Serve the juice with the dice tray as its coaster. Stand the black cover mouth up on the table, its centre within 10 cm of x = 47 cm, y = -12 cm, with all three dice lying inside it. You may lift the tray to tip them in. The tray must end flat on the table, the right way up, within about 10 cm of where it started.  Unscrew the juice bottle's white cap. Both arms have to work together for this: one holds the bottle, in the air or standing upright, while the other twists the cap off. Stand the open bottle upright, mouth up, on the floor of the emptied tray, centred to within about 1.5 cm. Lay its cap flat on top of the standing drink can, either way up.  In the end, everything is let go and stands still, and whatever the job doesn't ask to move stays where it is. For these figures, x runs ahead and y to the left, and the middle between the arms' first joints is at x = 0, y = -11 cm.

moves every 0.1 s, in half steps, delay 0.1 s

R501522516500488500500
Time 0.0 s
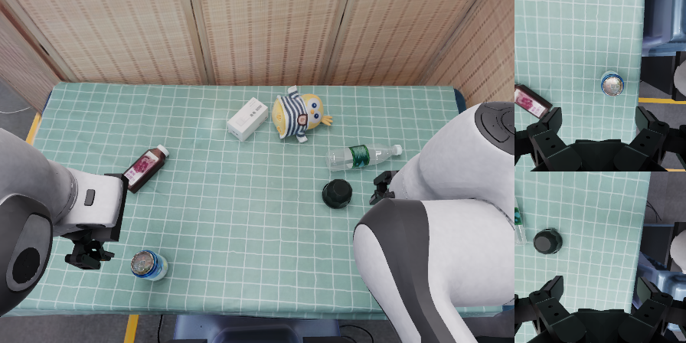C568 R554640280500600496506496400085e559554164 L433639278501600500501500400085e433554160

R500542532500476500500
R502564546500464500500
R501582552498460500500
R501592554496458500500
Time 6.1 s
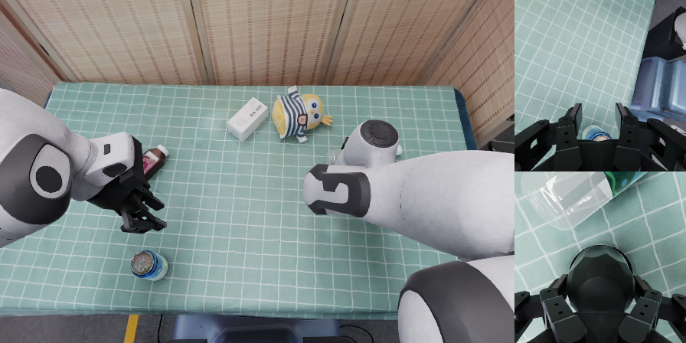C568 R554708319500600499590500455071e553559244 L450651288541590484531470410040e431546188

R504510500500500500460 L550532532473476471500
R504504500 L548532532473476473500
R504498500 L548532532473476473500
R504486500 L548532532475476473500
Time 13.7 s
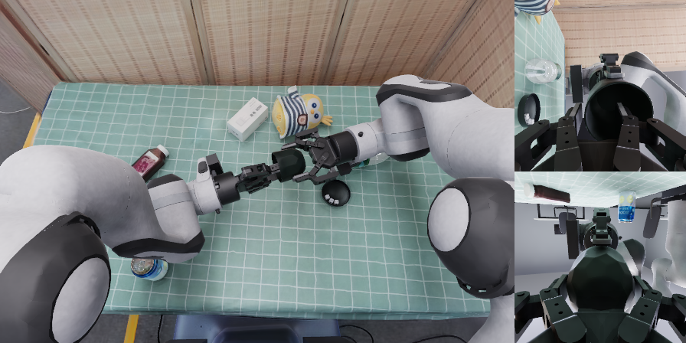C568 R515667324405499469531499405071e574580264 L514673323595494532494400497038e439569253

L512526507494500502462
L512520507496502500477
R500508502 L514508507498502498493
R500508502 L514506507498502498495
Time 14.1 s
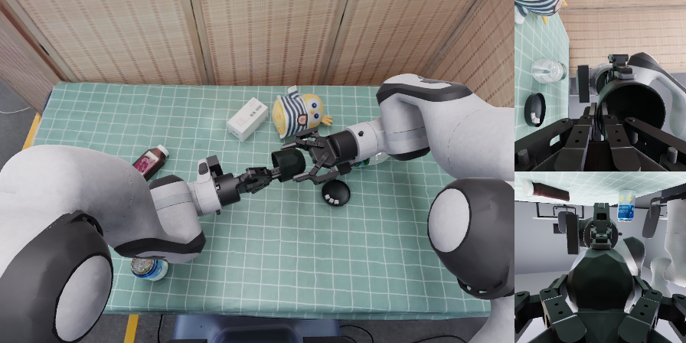C568 R515666324405499468532500405071e574580264 L513676323595496532496400499005e439570254

R500508502500500500514 L512506507498502498495
R498508502500500500514 L510504506498502498495
R521506511500500500514 L508504506
R547504518500498500510 L504502504
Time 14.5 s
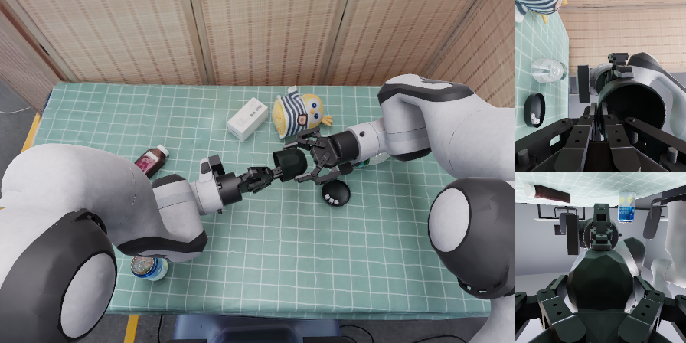C568 R516667324405500469531500405080e574580264 L515676323595495531495400499005e439570254

R575500528500500502460 L484508499495502516495
R596496537500502502460 L464512494494504534495
R597502533496516498460 L448514491492508550495
R593510521492528492460 L432504495491508560495
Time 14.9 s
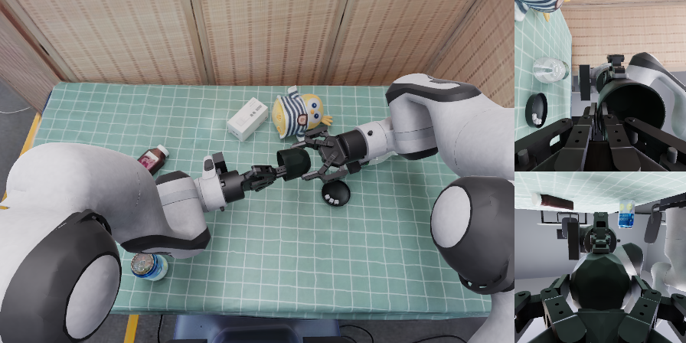C568 R522670326405503470530500404070e575581264 L517677324596500529500400500005e441570253

R599518517491540486460 L408502490491508566495
R605520515491552480460 L388500489495506566495
R615524514489560473490 L374498488497504566495
R629528516489566469490 L362496489499504566495
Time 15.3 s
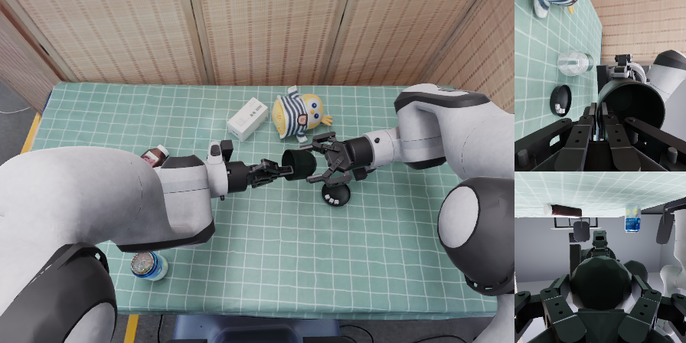C568 R526674326402505481519495402070e576579262 L518679324594528520527404506005e444564246

R643532521490570467490 L350498493499502566495
R641526527493558472490 L352496497502496550495
R636520535495546478490 L354496499504490534495
R632518540499536482490 L354500503507486524495
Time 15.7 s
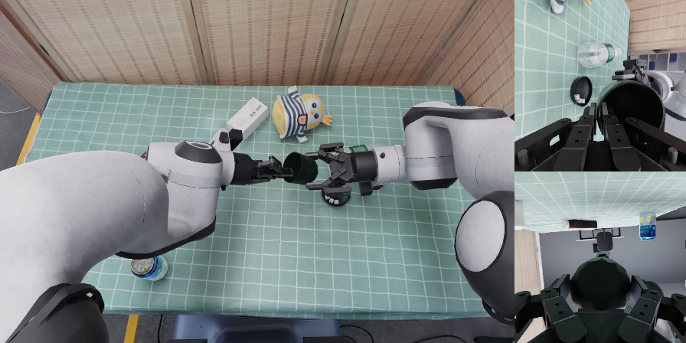C568 R527676323401513497502490400070e575571256 L517679322587549512548413504005e446560240

R628520544499532484490 L350504505505486520495
R626522544499532486490 L348506505505484520495
R626522544499530486490 L348506505505484520495
R626522544499530486490 L350506505505484520495
R628522544499530486490 L350506505505484520495
R628522544499530486490 L350506505505484520495
R628522544499530486490 L350506505505484520495
R628522544499530486490 L350506505505484520495
R628522544499530486490 L350506505505484520495
R628522544499530486490 L350506505505484520495
R500500500500500500490 L500500500500500500495
hold
R494494502 L508498500
R492492502 L508496502
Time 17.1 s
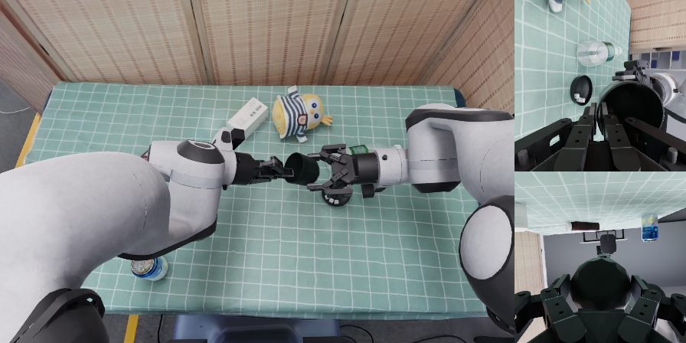C568 R528676322401515499500490400069e575570254 L518679322586549511549413504005e446559240

R492492502 L506494502
R492490502 L506494500
R492490502 L506494500
R492490502500500502516 L506494500
R492490502500500502516 L506494500
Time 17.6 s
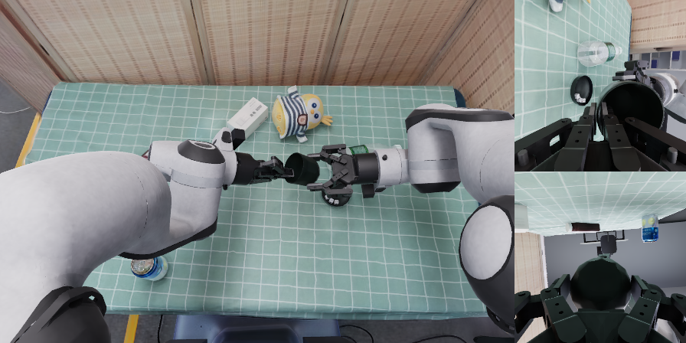C568 R528676322401515499499490400069e574570254 L518679322586549511549413504005e446560240

R492490502500500502516 L506494500
R492490502500500502511 L504494500
R500492502 L492502502
R506494502 L480508501
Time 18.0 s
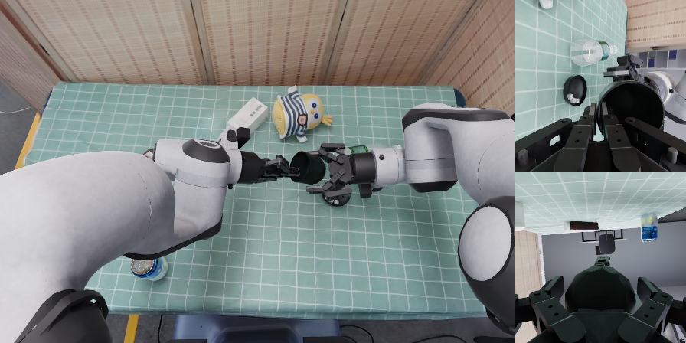C568 R526676322401515498501490400085e574569254 L521677322587548511548412504005e447560240

R510494504 L478510501
R510494502 L480508499
R508496502 L484506495
R506496502 L490504494
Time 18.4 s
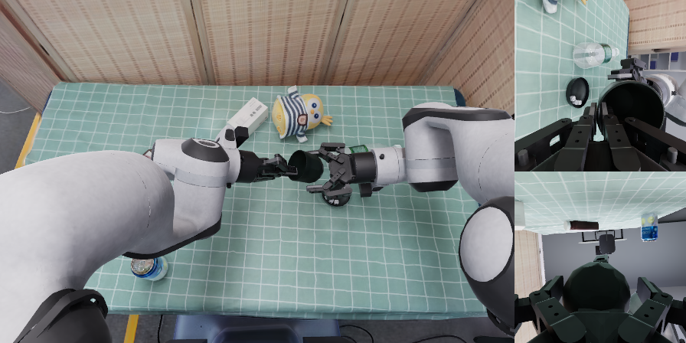C568 R526675322401515498500491400085e574569254 L520678323586549512549413504005e447560240

L494502492
R528494501 L498500494
R554490501 L498498496
R576494504498506498500 L482506497499502516495
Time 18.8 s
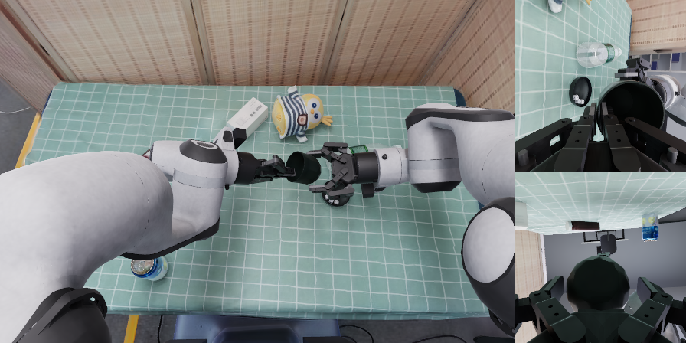C568 R529675323401515500498490400085e575569253 L519679323586549512549413505005e446560240

R590500502498512494500 L464516496498502532495
R584516502495522488500 L450524498496502548495
R572528501493530482500 L448520495493500554495
R558538501491538478500 L452516494493500556495
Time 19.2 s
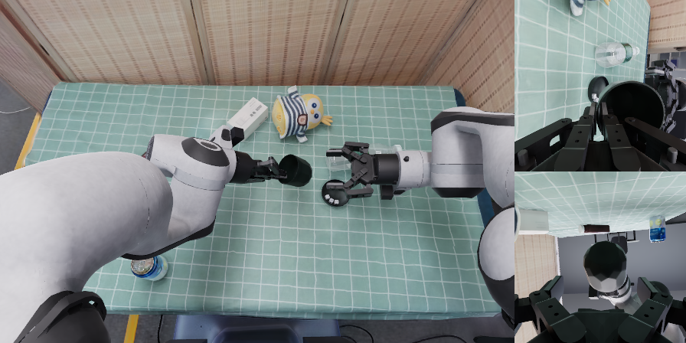C568 R541676324402519509489489401085e578568251 L512683323577562510562422505005e447559239

R548540502491542476500 L452514494493498554495
R544538500491544476500 L448518491493498554495
R546536500493546476500 L444522491493498554495
R548536502493546476460 L442524491495498556495
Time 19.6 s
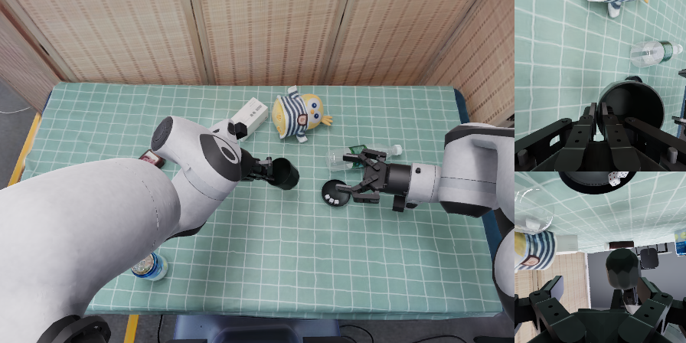C568 R551683326410531530465487407085e577564247 L504687323557582507582443507005e449558236

R548538502493544476460 L444524493495498556495
R540542502495542474460 L454528494495498556495
R532548502495542474460 L466534496497498554495
R518552501495538474472 L480542499497498552495
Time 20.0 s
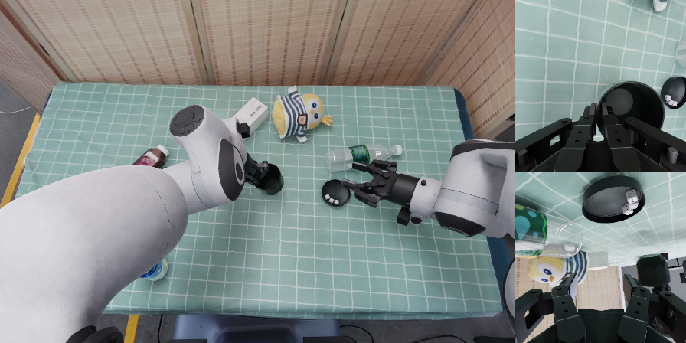C568 R560689327425543550441488420048e575560242 L495691322530595503595470508005e452558235

R506552500497534476483 L492550502498498548495
R496544500497526480500 L500552504496498540495
R492536502499518484500 L506548510497498526495
R492528504499512486500 L507542518499498516495
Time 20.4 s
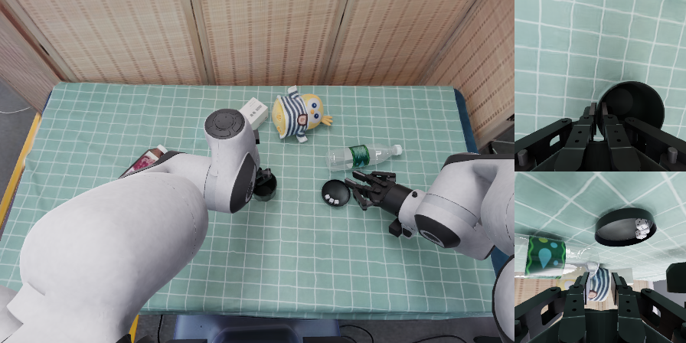C568 R563696326441552562424493435026e572559241 L493696319509600502599491509005e457559234

R492516508502506490500 L503530520500498508495
R492514510502504490500 L501524520500498506495
R492514510502504492500 L503522520
R492516510502504490500 L507520518
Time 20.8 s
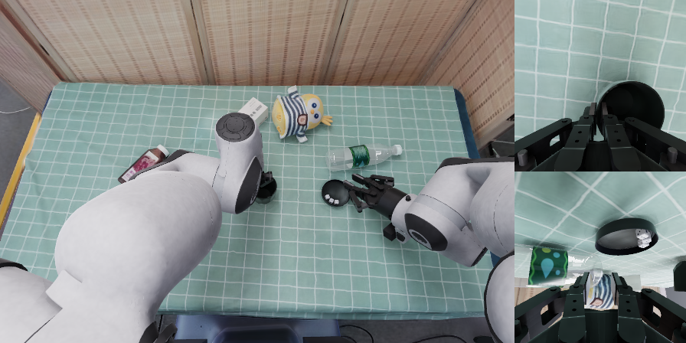C568 R563699326448555566419495441026e570559242 L492701320505600500599495510005e460562237

R490520510500504490500 L509520518
R488524509500506490500 L509522518
R488522509500504490500 L509520520
R486518509502500492500 L511516521
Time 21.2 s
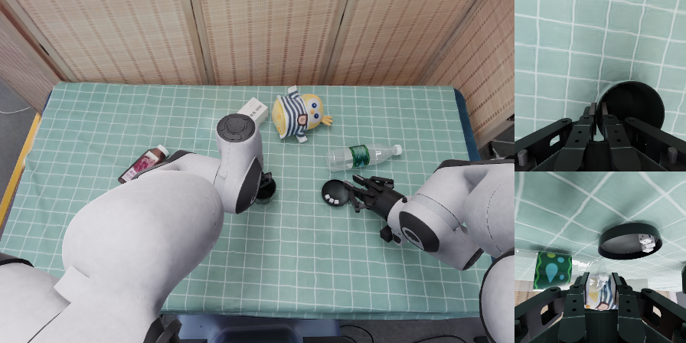C568 R563701326453557568416497445026e569559242 L492702319504600500599496510005e461562237

R488516509502496494500 L511516519
R490512510502496496500 L509516518
R491512512502496496500 L509516518
R491512512502494496500 L509516518
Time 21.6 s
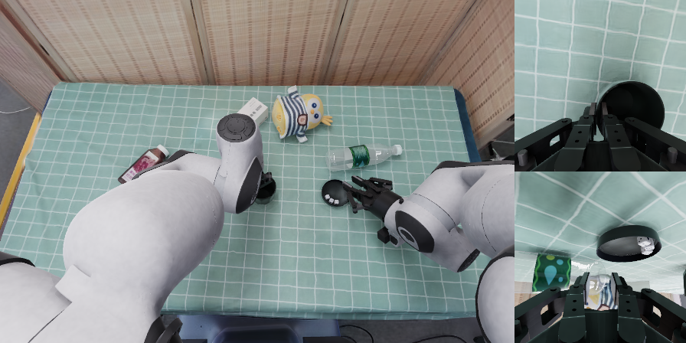C568 R563701325455557568415497447026e569559242 L492702320504600500599496510005e461563237

R492512510502494496500 L509514516
R492512510 L507514512
R495510512 L504514506
R499506512 L502514500
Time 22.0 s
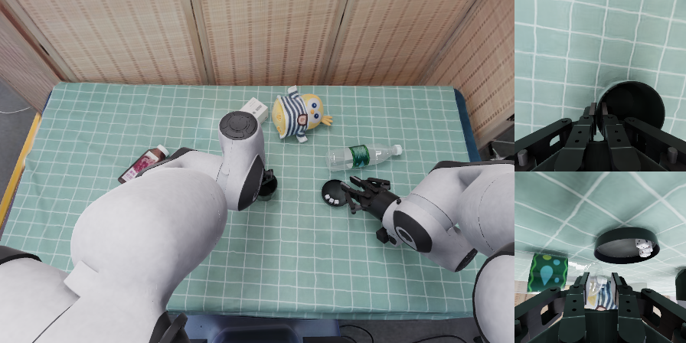C568 R562702325454558568417499445026e569559243 L493702322505600501599495510005e462564238

R504504510 L500514498
R504500506 L500514496
L500514496
L500514496
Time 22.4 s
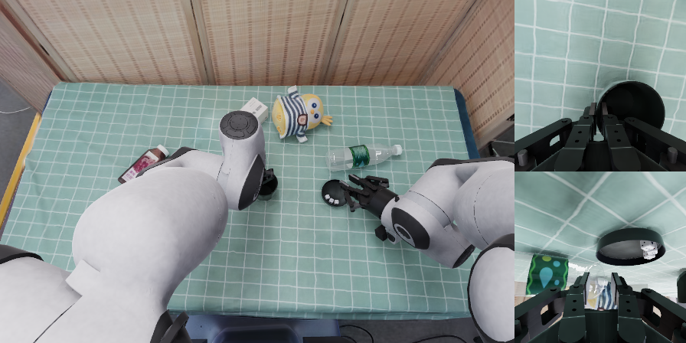C568 R561703327454558568417500444026e569560245 L493702322504600501599495510005e462564238

R502496498 L500514496
R502496496 L500514496
R502496496 L500514496
R502496496 L500514496
R502496496 L500514496
R502496496 L500514496
R502496496 L500514496
R502496496 L500514496
R504516498 L500518496
R506536500500502500500 L500524496
R506544500 L500528496
R504550502 L500532496
R502544506 L500532496
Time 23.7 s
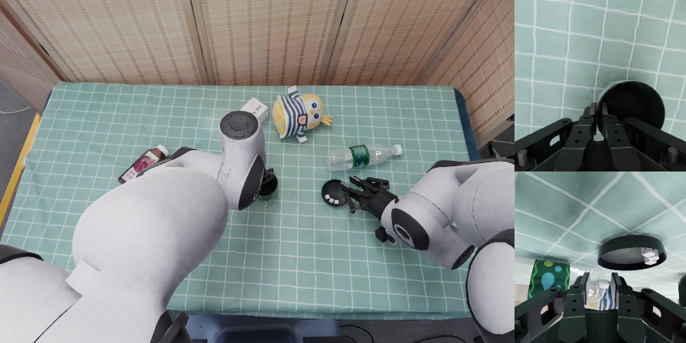C568 R562705326455558568416500445026e569561246 L493702322504600501599495510005e462564238

R501536512 L500532496
R501526514 L500532496
R501516514 L500532496
R501512514 L500532496500500502520
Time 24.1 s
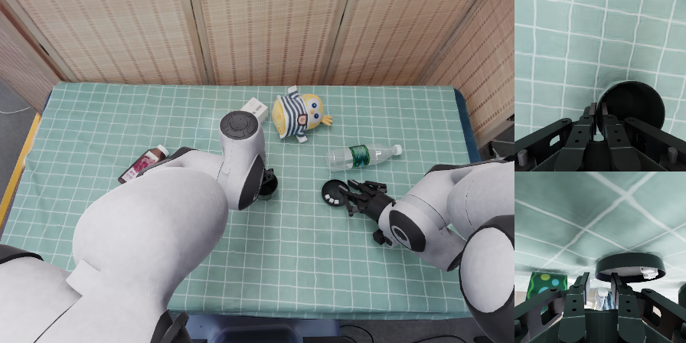C568 R562709325455559567417499445026e570564249 L493702322504600501599495510005e462564239

R501508512 L500530496500500502520
R501508512502500502474 L500530496500500502520
R501510512502500502474 L502524496500500502508
R502510510502500502475 L506484500
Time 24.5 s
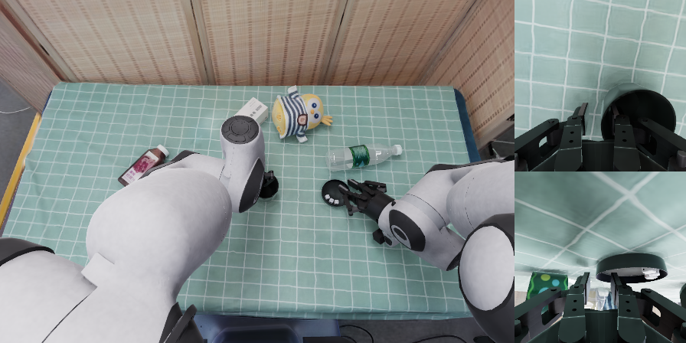C568 R562709326455558568417499445018e570564249 L492707322503600501599497510025e463565240

R502510506502500500490 L510444502
R502510502 L508404502
R500510500 L502380496
R500510498 L493392488
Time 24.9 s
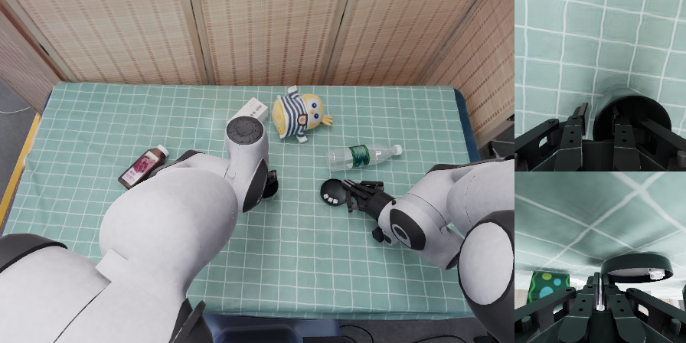C568 R562710327455557569416499445003e571565250 L495706324503600502599497510025e464566240

R500504498 L458414490494508500540
R500498498 L428440491492516502540
R500486498 L400462495490522504540
R500472498 L384472498488526505540
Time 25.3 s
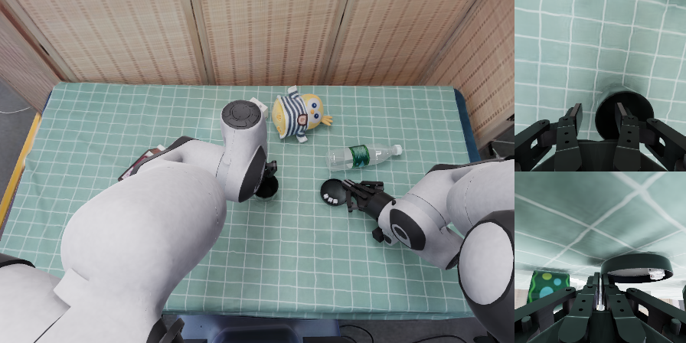C568 R562710327455557569416500445003e571565250 L492697325503600501600497507046e461563237

R492444502498492498497 L388472499488526503532
R484414501500486496497 L402470497490524504519
R476392503500480496497 L418466496490522502506
R470374501500476496497 L426466496490522502500
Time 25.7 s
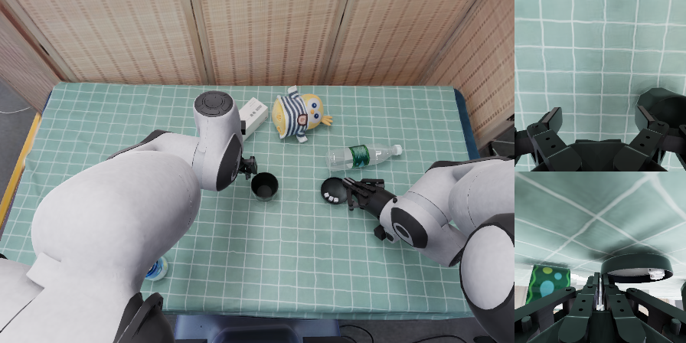C568 R562705329452557567419502441003e570562247 L476698328500600496600500497085e457563240

R462366496498474496497 L428464497490522502500
R460370490498474496497 L426466500492522502500
R451378486498474496497 L420466502490522502500
R441386483498472494497 L414468504490524502500
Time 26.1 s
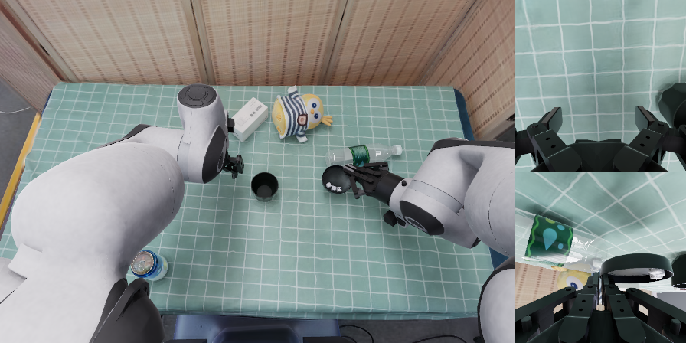C568 R559691333445556562426504432003e567557239 L469697329499600494599500489085e454563241

R445408479498476494497 L424470502490522502500
R435420483496474494497 L416472504490522504500
R427430486496474494497 L410476506490524504500
R414442492496472494497 L399478509488528503500
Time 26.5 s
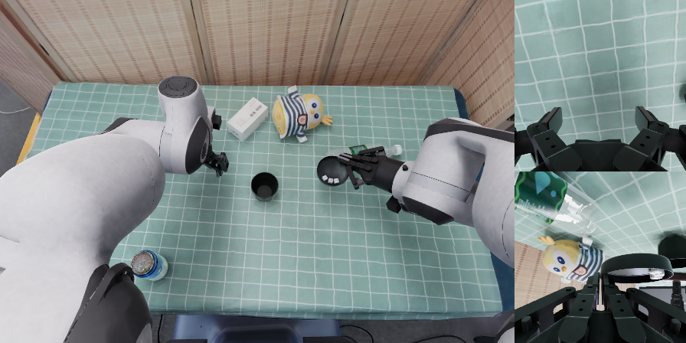C568 R552679334439556556436506423003e564553232 L458696331497600491598501480085e451563242

R406448501498472494497 L393480513488528505500
R401460509498472492497 L389480515488528505500
R401468513498472492497 L391480515488528505500
R403478517498474492497 L393482515486530503500
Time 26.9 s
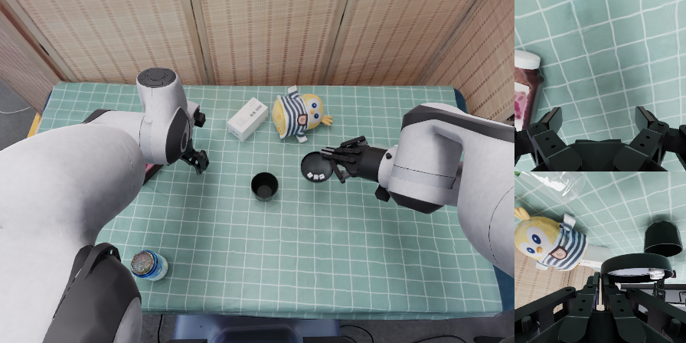C568 R539674336432556548448509415003e562552230 L445696333494599487595502469085e448564245

R405486519498474492497 L393480513486530503500
R407496522498474492497 L391480515486528505500
R407504524498472490497 L391480515486528505500
R411510526499466488497 L391480515486528505500
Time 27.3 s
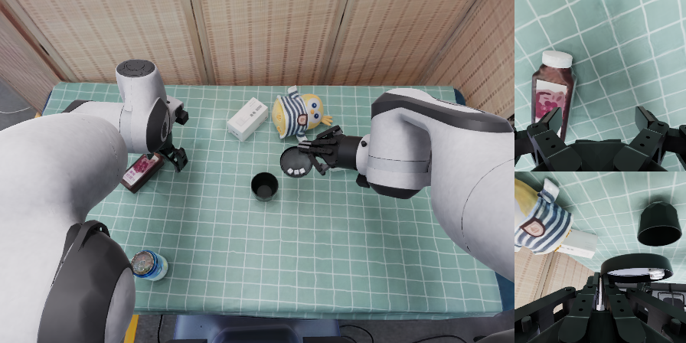C568 R523672339427557538462512408003e559554234 L429696337489598483590502456085e444567250

R413516526501460488497 L391480515486528503500
R429520523501454488497 L416484508488524503500
R441524519503448488497 L440488503490518502500
R455528516503446488497 L462492496492514502500
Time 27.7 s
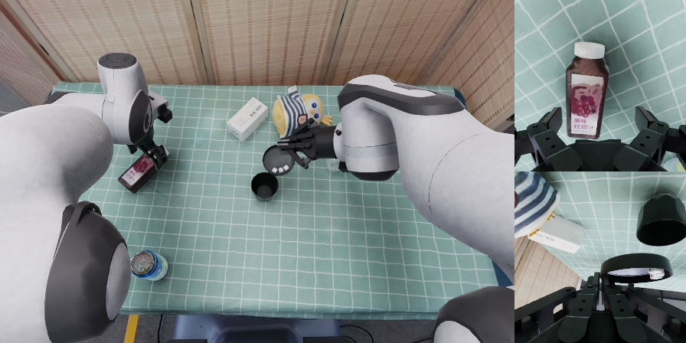C568 R511676342423560522484515402003e557558242 L417697340486597481584502446085e442569253

R463528514503446488497 L474492495492512502500
R473518511502462490497 L480488493494510502500
R475514511504464490497 L478486493494510502500
R476510507504466490497 L478484493494510502500
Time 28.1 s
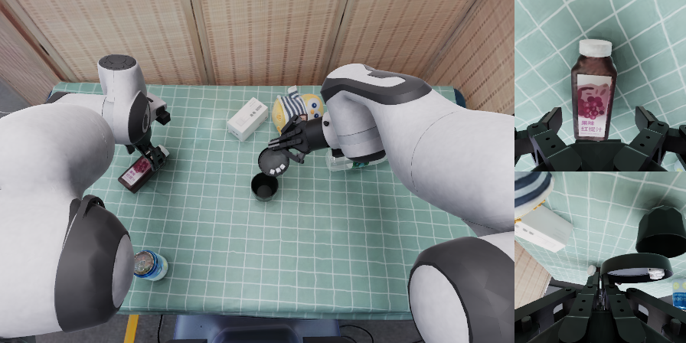C568 R507681344422562506506517402003e557564250 L415699340484597479583502444085e442571255

R476506503504464490497 L476482495494510502500
R482500503504474492497 L478480495496508500500
R484498503504476492497 L478480495496506500500
R488498501504476492497 L478480493496506500500
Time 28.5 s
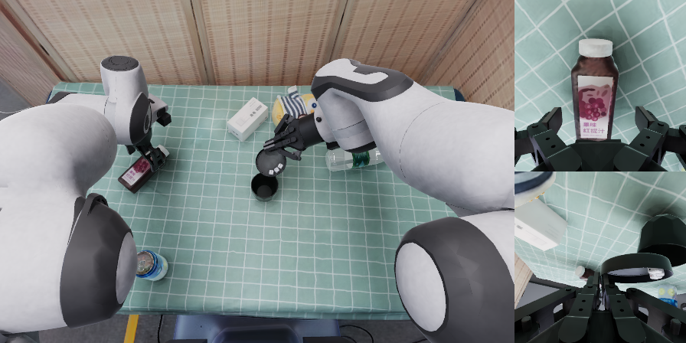C568 R504683344422563497518518403003e557567254 L415700340483596479581502442085e442572256

R488498501504474492497 L476482493496506500500
R486498503504474490497 L476482495496508500500
R486500503504474490497 L474482495496508500500
R488496503502480490497 L476480497496506500500
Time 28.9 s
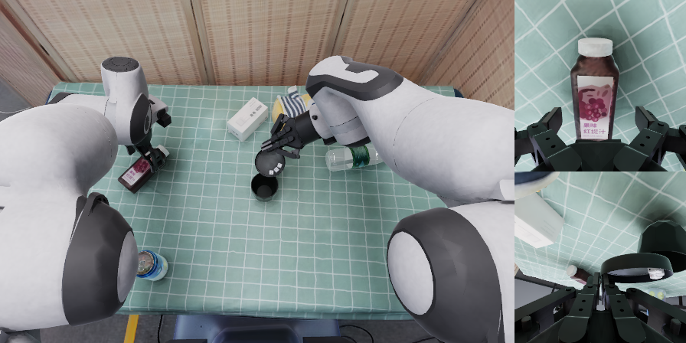C568 R503685344424564490528520406003e557570257 L415701340483596479581501441085e442572256

R492492502502486492497 L478480497496506500500
R496488502502492494497 L478478495496506500500
R500486500500494494497 L480476495
R502484498500494494497 L480476493
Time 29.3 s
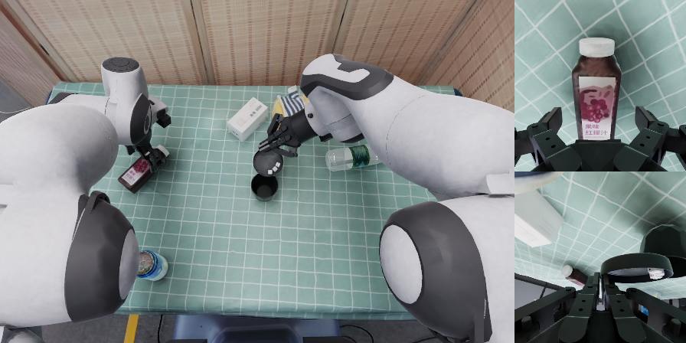C568 R501687345425564487533520408003e556572259 L414702340483596478580501440085e442573257

R502482498500494492497 L480474493
R500484498500496494497 L484476493
R498486498 L490478492
R498488494 L498482492
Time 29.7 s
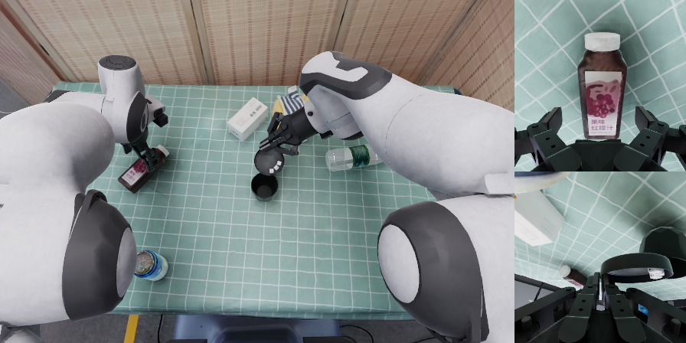C568 R501686345426566486536520409003e556572259 L411701340482596478579501439085e441573257

R502490492 L506486492
R504494494 L510492492
R504498494 L508498492
R504500492 L504502492
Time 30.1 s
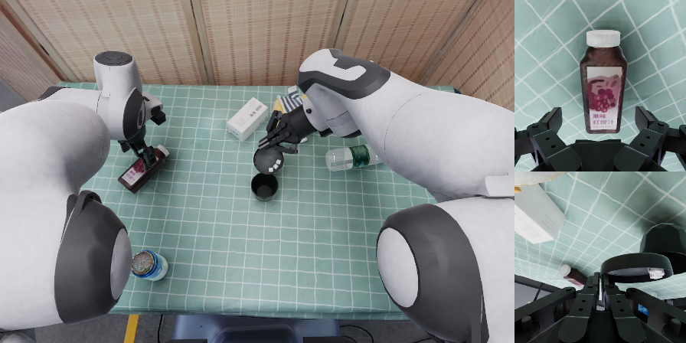C568 R501684345427567485536519409003e555571259 L412698340482596477579500438085e441572256

R502504492 L500504492
R500502492 L498504492
R500502494 L498502496
hold
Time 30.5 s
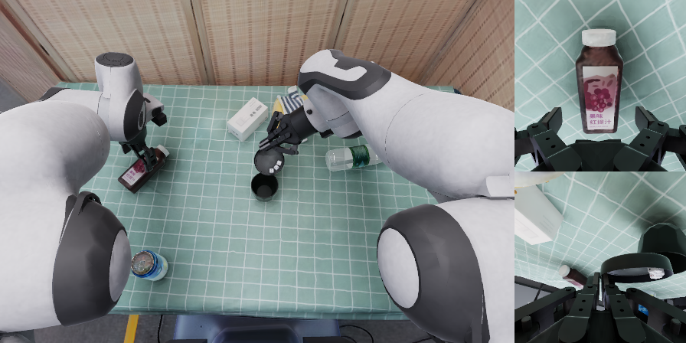C568 R501685345427567485536519409003e555571258 L412699339482596476579499438085e441572256

hold
L500500504
L500500504
L500502504
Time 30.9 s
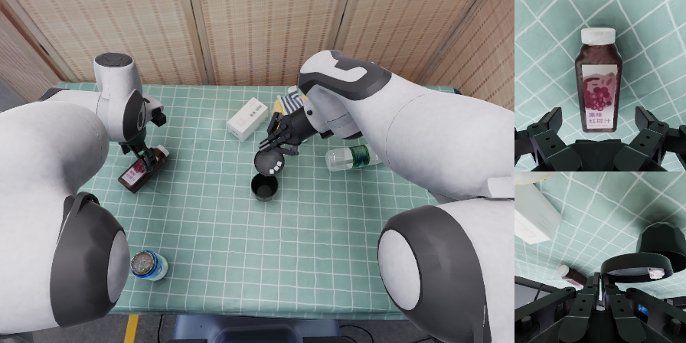C568 R501685344427567485536519409003e555571258 L412698339483596477579499438085e440571255

hold
hold
hold
R492492496512490497497 L500526500
R483484489524478493497 L498550498
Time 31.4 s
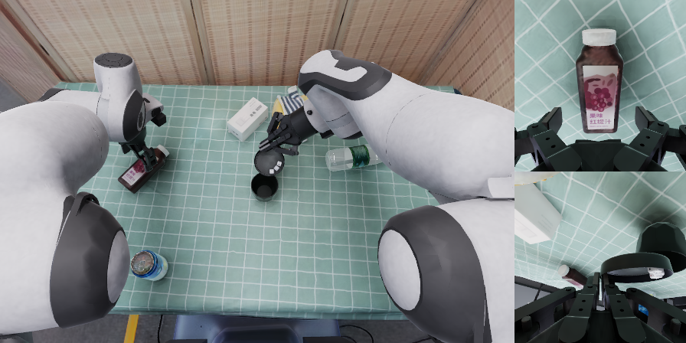C568 R501685344427567485536519409003e555570258 L412699339483596477579500438085e440572255

R475478481534468492497 L498574498
R471472475538462492497 L498592498
R471474473542460494497 L498586504
R475478471542460496497 L498572508
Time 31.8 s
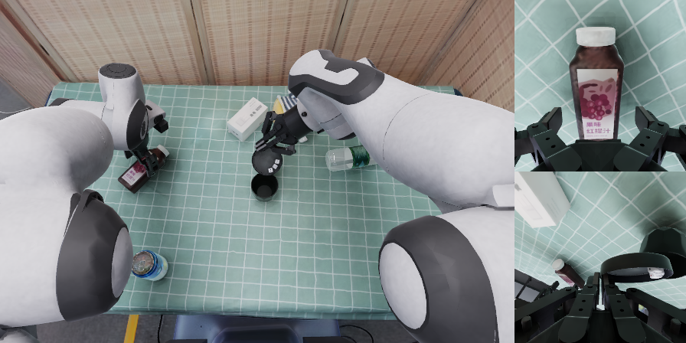C568 R498682343431571486549531419003e554568255 L412705337482596478578500438085e441573257

R479484471544462498497 L500552510
R483488469544462498497 L501536514
R486490467544462500497 L501522516
R486490465542462504497 L501516518
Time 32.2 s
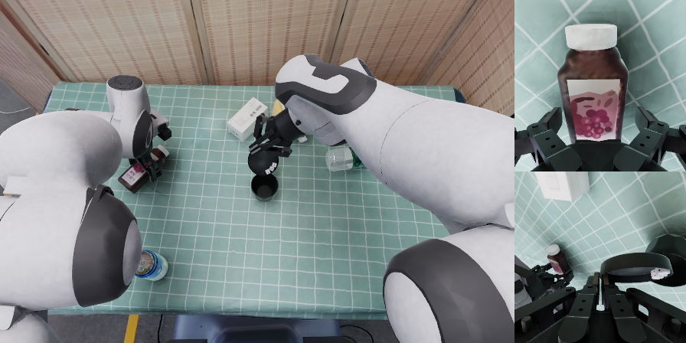C568 R495679339434574489563547438003e553564250 L411712336481596477578500437085e441577260

R488490463542462508497 L501516518502498498460
R488488465541464512497 L501516516502498498460
R492488466541466514497 L501516516500498498460
R496490466541466516497 L501516512500498498460
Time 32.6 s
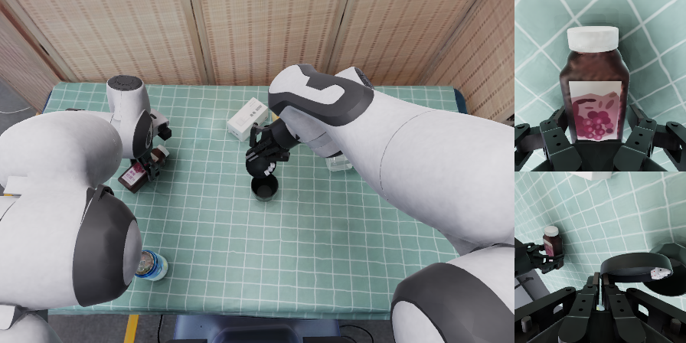C568 R493678334434574491572559463003e552561246 L411712337481596478578501437062e441577260

R500490466539466518497 L501516512500498498460
R500490468539466520497 L501516512500498498460
R502492468539466522497 L502508510498498498460
R504492468537466524497 L502500510
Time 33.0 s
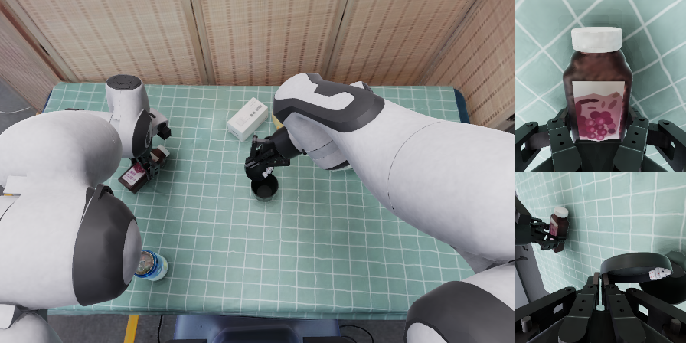C568 R493678328430571493571569489003e553559243 L411712337482596478579501438056e441577260

R506492468535464528497 L504476508
R508492468535464530497 L504450506
R509492472532464534497 L488426503
R511494475532464534497 L472404499
